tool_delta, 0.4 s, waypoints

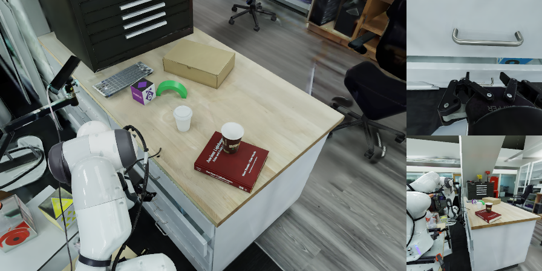R -241 1232 759, 55 69 47, 66 -2 -75, 88. Camera 1017, 0 75 66, 100 0 0

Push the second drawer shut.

R507489530502503501501
